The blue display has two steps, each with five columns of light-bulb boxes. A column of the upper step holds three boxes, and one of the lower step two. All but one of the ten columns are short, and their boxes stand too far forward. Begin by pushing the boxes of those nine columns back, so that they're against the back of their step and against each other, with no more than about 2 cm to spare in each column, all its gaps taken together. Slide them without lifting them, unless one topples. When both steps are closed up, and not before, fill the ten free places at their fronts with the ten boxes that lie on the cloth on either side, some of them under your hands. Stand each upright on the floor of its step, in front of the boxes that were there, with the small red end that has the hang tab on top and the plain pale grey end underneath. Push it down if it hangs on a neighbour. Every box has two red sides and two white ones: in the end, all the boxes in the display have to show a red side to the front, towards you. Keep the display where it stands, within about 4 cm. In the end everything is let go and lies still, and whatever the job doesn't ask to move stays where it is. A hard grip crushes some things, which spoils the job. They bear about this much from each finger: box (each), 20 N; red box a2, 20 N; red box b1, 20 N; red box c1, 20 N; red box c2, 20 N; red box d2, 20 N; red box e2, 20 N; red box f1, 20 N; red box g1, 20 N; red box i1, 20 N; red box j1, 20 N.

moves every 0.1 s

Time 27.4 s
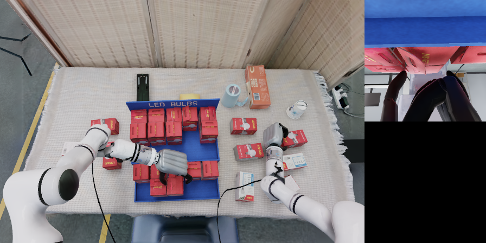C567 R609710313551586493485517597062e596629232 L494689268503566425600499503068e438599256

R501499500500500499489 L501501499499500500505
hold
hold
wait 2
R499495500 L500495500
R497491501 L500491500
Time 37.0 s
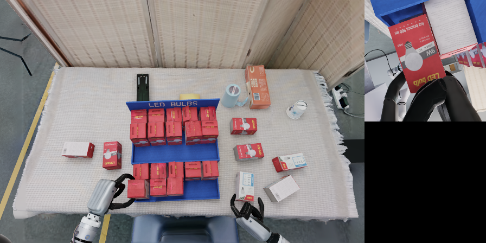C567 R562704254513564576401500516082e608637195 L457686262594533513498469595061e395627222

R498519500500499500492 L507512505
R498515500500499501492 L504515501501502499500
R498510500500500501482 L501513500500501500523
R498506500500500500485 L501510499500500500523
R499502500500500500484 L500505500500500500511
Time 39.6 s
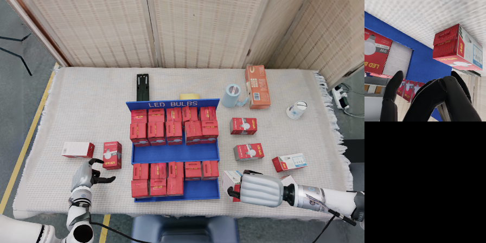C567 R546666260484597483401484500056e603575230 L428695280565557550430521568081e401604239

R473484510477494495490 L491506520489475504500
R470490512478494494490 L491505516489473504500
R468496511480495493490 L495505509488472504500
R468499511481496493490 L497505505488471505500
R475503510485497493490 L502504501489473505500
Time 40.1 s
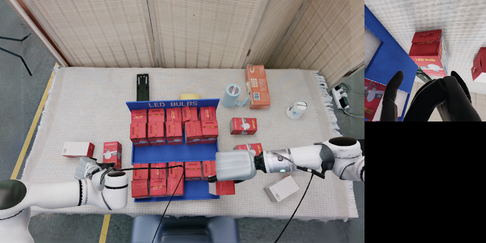C567 R532662266496583445400494499056e587571242 L423697288530572562405522521081e417606250

R479504509489497493490 L505504499489476505500
R487503505492498495490 L506504498492481503500
R491502503496498497490 L507503499495486502500
R496502500 L504502499496491502500
R498501500 L504501500498495501500
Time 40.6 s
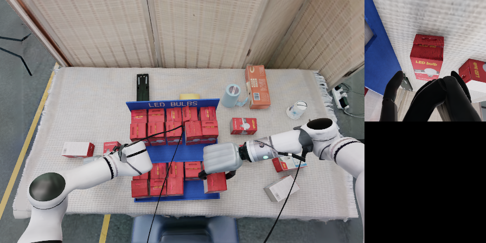C567 R527663268502577436400500497056e579573247 L425699288510580559402518492081e432610254

L502501499
hold
hold
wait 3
R500500497500500501506 L500504500
R500501495 L500508500
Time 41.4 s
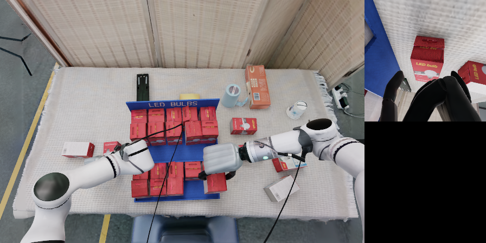C567 R527663267502577436400500497056e579574247 L426700287509581559402517490081e434612254

R501509495500501500500 L500515500
R501516497501502500500 L500521500
R500526499 L500521499499500500493
R498532501 L500518499499500500493
R498536503 L500512500500501500483
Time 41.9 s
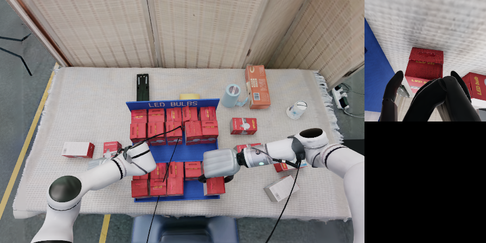C567 R527675267501577437400500498056e580581249 L426708287508581558402517490075e437617253

R498536503 L500508500500501500484
R498533502 L499503501500500500483
R498530501 L499500501500500500489
R498524501
R498520501
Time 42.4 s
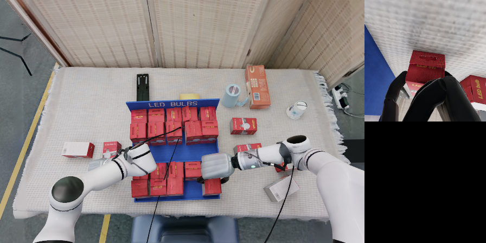C567 R527689267502577436400501498056e580594252 L426709287508581558402517490057e437618253

R498513500500500501526
R498508500500500501526
R499503501500500501513
R499500501500500501505
hold
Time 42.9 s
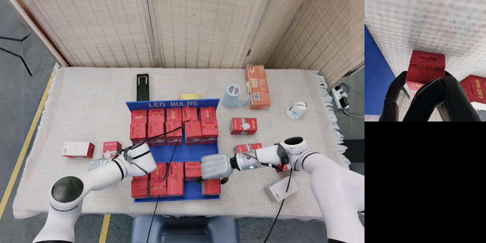C567 R527693268501577436400500498070e579598252 L426709287509581558402517490057e437618253

hold
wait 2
R499496501 L500496500
R500492503 L500492500
R502483507500503500500 L498484501500502501500
R505477509501505501500 L498480502500505501500
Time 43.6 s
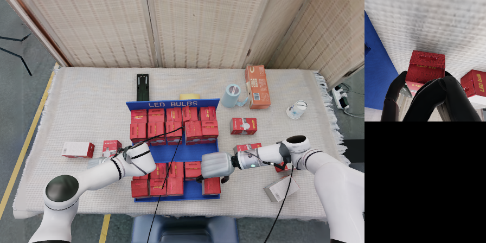C567 R527689269499577436400499501070e581595251 L426705288511581557402517494057e435614253

R511477513501515502515 L494472509498517503485
R517479516501523504515 L492465515496529506485
R528489521500530502508 L489462521497534509485
R533496525500534500500 L490464522497536509490
R539505529500534498500 L492465521498537510490
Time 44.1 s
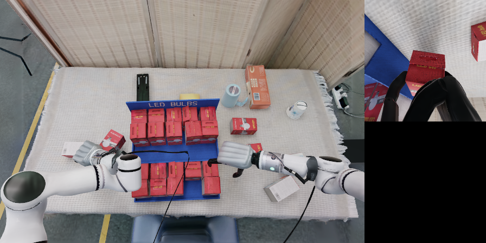C567 R539683278468577445411495545082e594586243 L424689295528588539412507548057e425600253

R541510531500532497500 L492465521499537511490
R544516531501531496500 L494466521499536513490
R545518530500531496500 L495464521500535515490
R547518527499531497500 L499464519502535517490
R547518524499531497500 L502463518504535519490
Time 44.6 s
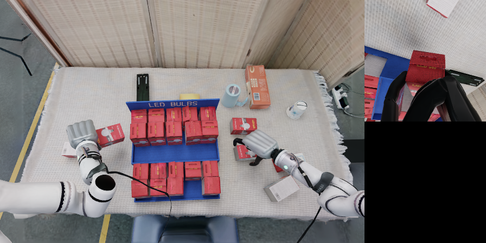C567 R562691294451581470447499585082e604589236 L422672304521596519461490592057e417584249

R544518519499530499500 L506464516505535520490
R542517516499530501500 L508463514506534521490
R535514512499525501500 L512464510507533522490
R528510509499519501500 L515464507509532522490
R517506506500512500500 L521466503511531522490
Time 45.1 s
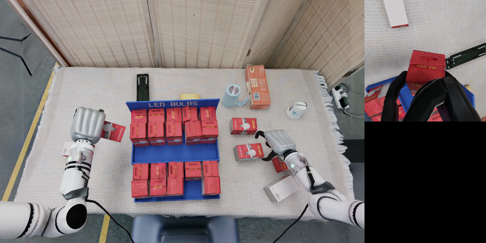C567 R581698301443582492486500599082e606595233 L428654309495596526527476593057e413575244

R511504504501508500500 L523467499513530522490
R504502501500504500500 L528471494515530521490
L531473490516529521490
L537481484515528521490
L540486480515527522490
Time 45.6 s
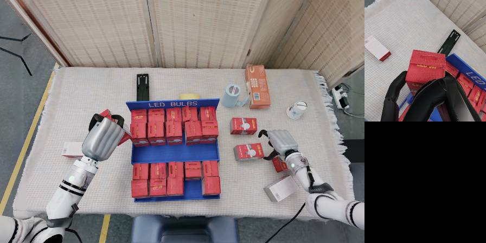C567 R583699302443582496492500600082e606596234 L443641304479579558579479558057e411576243

L540496478514525521490
L540501477513523520490e501515506
L534507478509519515490e501514505
L527509480506515511490
L517508487504510508490
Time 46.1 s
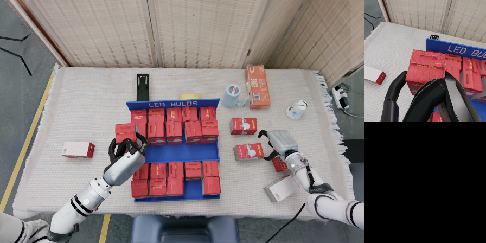C567 R583699302443582495492500600082e606596234 L459641294481560578596497526057e412582246

L512506492502506504490
L505503497502503502490
L503501499
hold
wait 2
R500504500 L499503499500500499505
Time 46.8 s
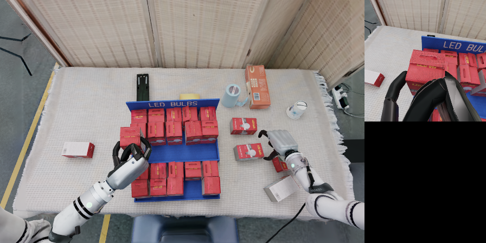C567 R583699302443582495492500600082e606596234 L462643292483557580598500520057e412585247

R500508500 L499505498
R499516500 L499516498
R499522500 L499524500499501499500
R499521499500500501492 L500531501
R499518498500500501492 L501531502
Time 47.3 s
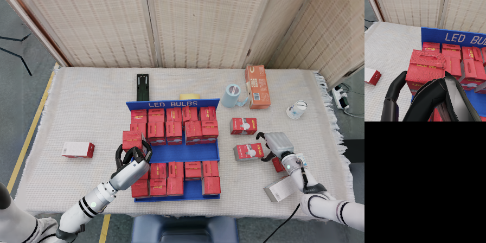C567 R583707302443582495492500600081e605603234 L461653292485557580598499519057e412594248

R500512499500500500483 L501533502
R499508499500500500485 L500534502
R499503500500500500484 L500532501
R499501500500500500490 L501530500
L501524499
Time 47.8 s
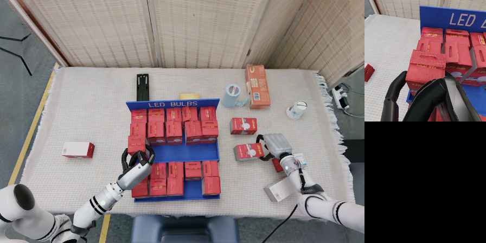C567 R583709302443582495492500600055e605606234 L462668293485558580598499519057e412608247

L500520499
L500513499500500500525
L500509499500500500525
L500505500500500500512
hold
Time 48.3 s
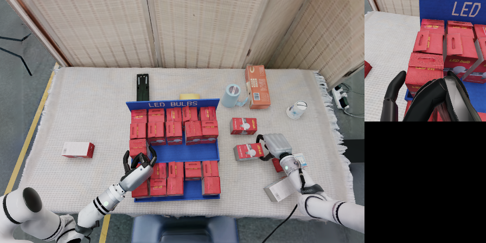C567 R583709302443582495492500600055e605606234 L462673293485557581598499519070e413613246

hold
hold
R499496500 L499496501
R497492499 L498492503
R493480499502498499500 L496483508500497497500
R490469500504497498500 L494476511499495495500
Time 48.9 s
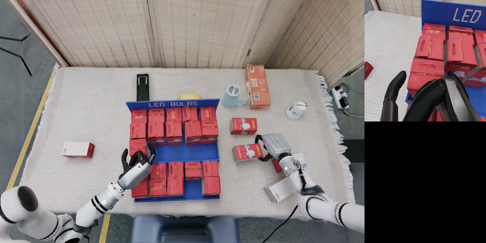C567 R580705301444583495489499599055e605602234 L461669294484559579598496522070e412610247

R482456499509492495487 L487476515497487490514
R476448497513488492487 L480479518496480487514
R471446495515486491487 L467492518494476487509
R471448495516486491490 L457503518492473488500
R468450495517485490490 L448515515490471492500
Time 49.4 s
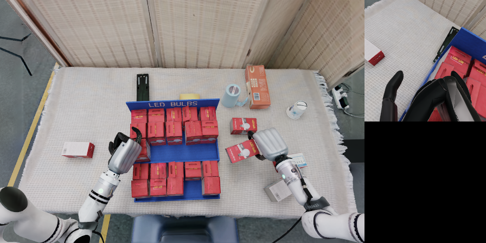C567 R566680298459591504465480591055e606590233 L446664304470571563579482558081e409608246

R466452495517484489490 L444523512489472495500
R461456495517483489490 L442531508488473497500
R459459496518483488490 L443534506488474499500
R455464496518483487490 L448539502487474499500
R453468496518483487490 L452542499486474499500
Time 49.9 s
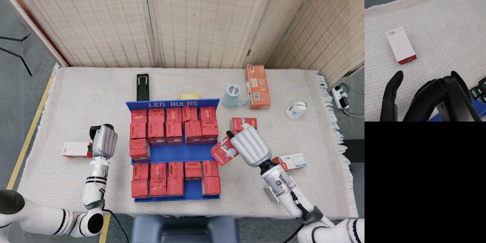C567 R545660296479595524433468567055e602586236 L417680308450582527541495591081e408610244

R449474495517483487490 L458542495485475499500
R448477495518483486490 L462540494485476498500
R447479494518483486490 L472533494488481498500
R447480494519483486490 L478526493490485498500
R448482494520483486490 L487518495494490499500
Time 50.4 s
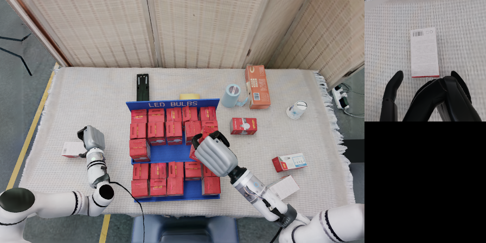C567 R520649294495585552409475532055e591587245 L400697305449585491507515599081e412613246

R448483495521483486490 L492510497496493499500
R451487496521484485490 L498506498498497499500
R454490497521485485490 L500501500
R463495498517488488490
R471498498514490490490
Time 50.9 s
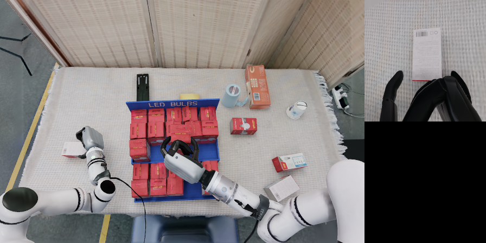C567 R498644293498563577400494502055e578588252 L399699305450585486502517598081e413614246

R481500499510494493490
R488500500506496496490
R495500501502498498490
hold
hold
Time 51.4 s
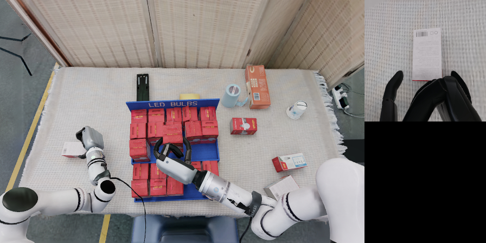C567 R493644293497558582400500496055e574589253 L399699305450585486503517598081e413615246

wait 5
R500503498500501501507 L500504501
R501506497 L500508501
R500517498 L501517499
R500525501 L501523498
R500532501 L501523497499500500493
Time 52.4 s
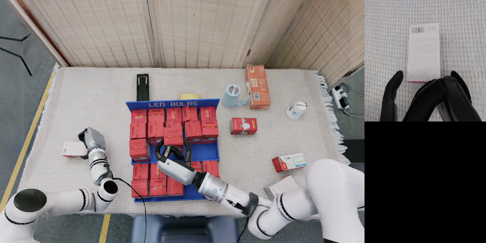C567 R493651293497557582400499497055e573595254 L399705305449585487502516599081e415619245

R500533501 L501519498499501500493
R500534501 L501514498499501500483
R499534501 L500509498499500500484
R499532500 L500505498499499500483
R500529499 L499502498500499500489
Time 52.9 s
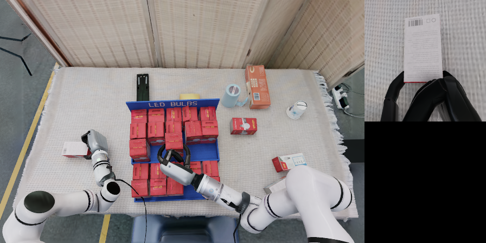C567 R493666294497557582400499497055e571609254 L399709305449585487503517599057e416623245

R500524499
R500520499
R500513499499500500527
R501508499499500500527
R500504499500500500513
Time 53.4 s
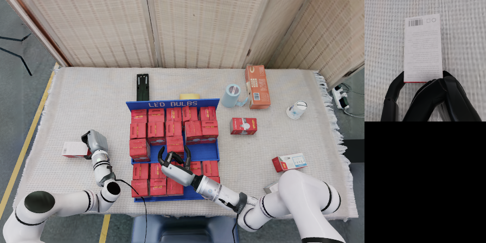C567 R494673294497558582400499497069e570616252 L399709305449585487503517599057e417623244

R500503499500500500505
hold
hold
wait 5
R500496498 L502496500
R501492497 L503492500
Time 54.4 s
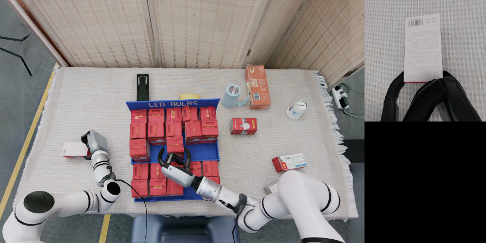C567 R493674294497558582400499497070e570616252 L399709304449585486502517599057e416623244

R503484497500502501500 L509482502501502497500
R504479497500503502500 L513472505503503496500
R511477498499507506515 L519458509507505489485
R520477501499511509515 L527451510510507482485
R532485503497516509508 L526445511512508480485
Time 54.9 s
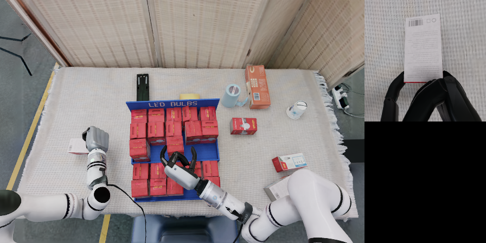C567 R500664292502558581401491509082e576615251 L411694305469595496513508599057e407608243

R540492504496518508500 L525445509511508479490
R550506504494520505500 L526444507510508479490
R556514503493521502500 L526442506509507480490
R560522502493521499500 L527441505507506480490
R560525502493520497500 L528441503506505480490
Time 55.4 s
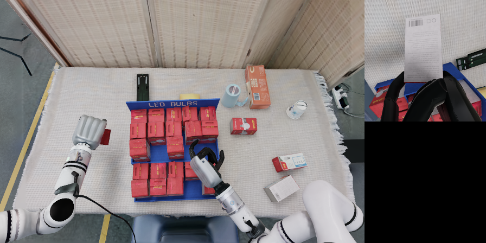C567 R527669294527566570411490544082e586622244 L426667306511599511523487597057e395586231

R560528501493519495500 L529443501504504480490
R559528500494519495500 L532445499503503479490
R560528499495520494500 L536450497500502477490
R560528499495520494500 L540455495498502476490
R559526498495521495500 L545466493494502475490
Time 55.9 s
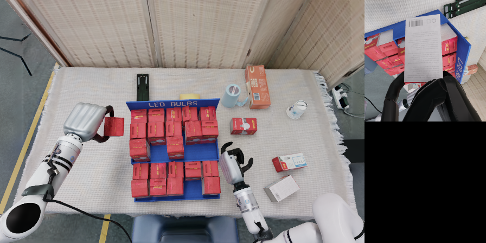C567 R558683293555568549431504572082e592628236 L446643304554584508517479596057e393569220

R559524497496523495500 L549476492491502474490
R559522495496524495500 L550489490489502476490
R559522494496524496500 L550498489488503478490
R557520494497523497500 L542506490488502481490
R555519493497521497500 L534509491489502486490
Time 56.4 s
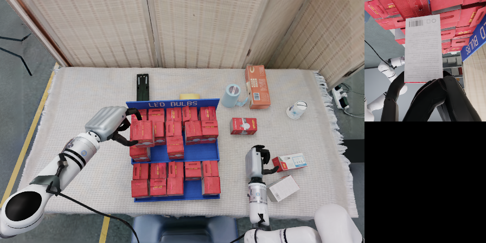C567 R588694290574565517467513593082e594634230 L468641299582557492513495599057e395569222

R544517494497517497500 L523508494492501491490
R536514495497514498500 L515505496495501495490
R522510497498509500500 L507501499
R514506498499505500500 L504499500
R505503499 L502498500
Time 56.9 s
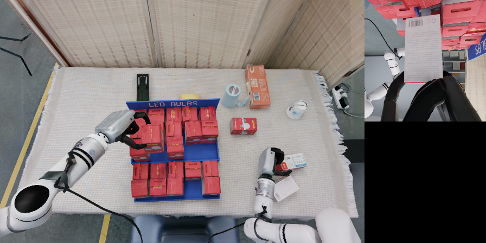C567 R602700288578563502484517597082e594636228 L473643297586550488514501599057e395571225

L501498501
L501498501
L501498501
L501498500
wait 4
R500504500 L501502498501500499505
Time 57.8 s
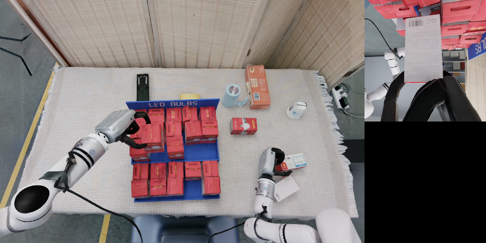C567 R602700288577563501484517597082e593637228 L474643297586550488514500599057e395572225

R500508500 L501504496
R499515500 L500517497
R499521500 L500526500501500500500
R499521499500500499493 L499535501
R498517499500500499493 L499538503
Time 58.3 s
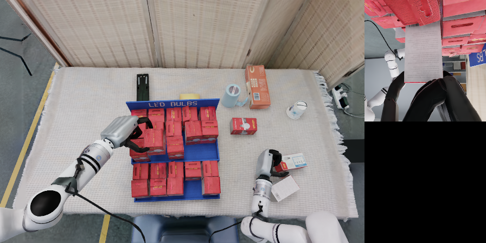C567 R603707288577563501485517597082e590641226 L474652297586550489515498599057e392582227

R497511500500499500483 L499537502
R498507500500499500485 L500534501
R500502500500500499485 L500528501
R499500500500500499490 L500523500
L500516500500500500525
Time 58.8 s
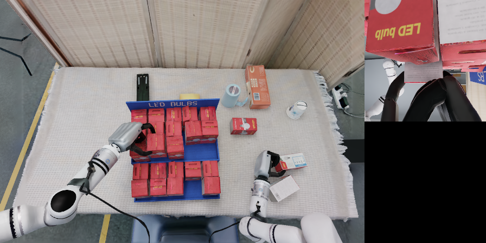C567 R602710288577563501485517597058e588643225 L474666298586550489515498599057e391598229

L499511499499500500525
L499506500499500500512
L499503499500500500505
L499502499
L499502499
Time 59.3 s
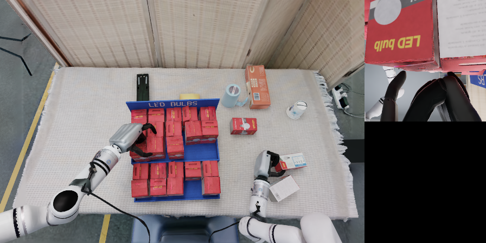C567 R602710288578563501485517597058e588643225 L474669298586550488515498599070e391600229

hold
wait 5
R499496500 L499496500
R498493499 L497492499
R495487500500499501500 L495487499499500500500
R494483501501498502500 L493485499
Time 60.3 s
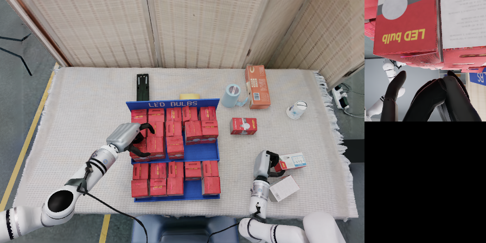C567 R600707288577564502484517597058e590641227 L472666297586550488514499599070e391595228

R483475507504493506486 L484486500496498502514
R474468511506487510486 L476490498493496503514
R466463514506482514486 L459492498491494503508
R464461514505480516490 L446495497490493503500
R462461514504478517490 L436493500496492503500
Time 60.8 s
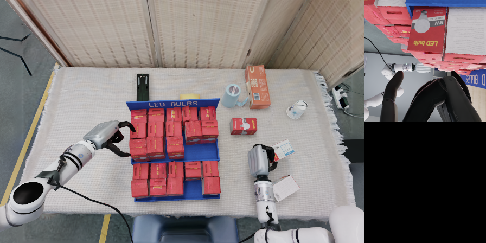C567 R583691293555579527456501590058e600626230 L453662297585552489506512599080e389580220

R462461512502477517490 L437490499503493502500
R463460510500477515490 L441490497507494502500
R463458509499477514490 L444490496508494502500
R462457506498477512490 L457490493506501500500
R462455504499478509490 L468490489504508497500
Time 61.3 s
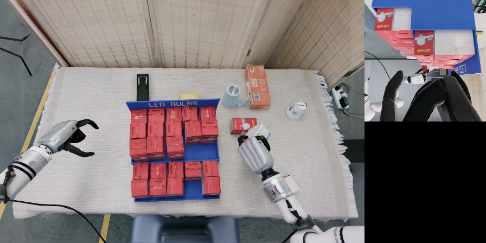C567 R562670298516590541426483565058e607599232 L426655296584554499501500600080e382584199

R462455501498478508490 L480493488502511496500
R461455498497477507490 L487496489501510496500
R461457495497476504490 L496497492500507497500
R460459493497476502490 L498498495500504498500
R462466489495476500490 L500498498
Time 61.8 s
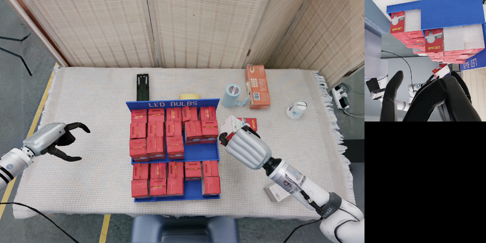C567 R543651296489593534410476536058e604575230 L421653292586550489514498599080e380593192

R461471486493476499490
R464484482490477497490
R466494480487477496490
R470508477482479494490
R470515475479480494490
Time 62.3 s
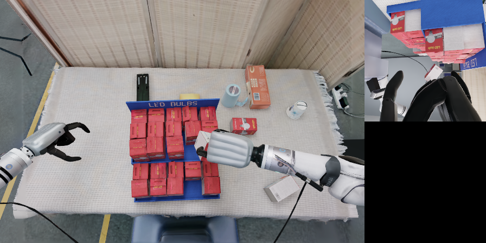C567 R522646284482598496402482501058e591564234 L421653292586550489514498599080e380593192

R474523473476481492490
R478527473474483491490
R483528475474486489490
R485527476475488489490
R489523480480491490490
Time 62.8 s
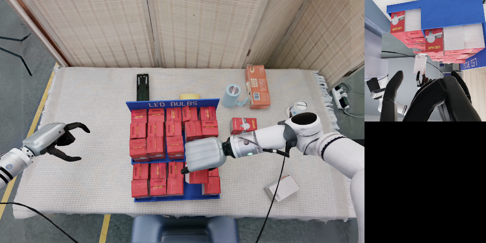C567 R512658272503586449402494484058e574572248 L421653292586550489514498599080e380593192

R492520483484494490490
R496513489489497493490
R497509493494498496490
R500505496497499498490
R500502498
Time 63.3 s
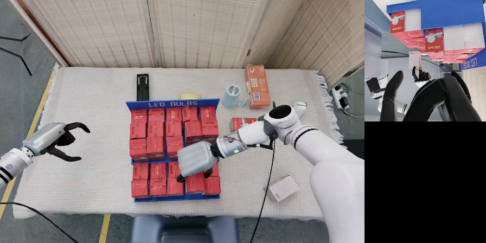C567 R510663267513577438402500479058e567578252 L421653292586550489514498599081e380593192

hold
hold
R501503498499501499506
R502506497
R501517498
R501527500499500499500
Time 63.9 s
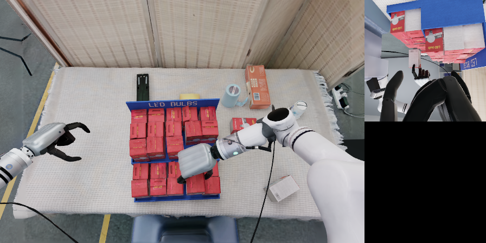C567 R511667267513577437402500480058e566581253 L421653292586550489514498599081e380593192

R500534502
R500536503
R500535502
R500532501
R500526500
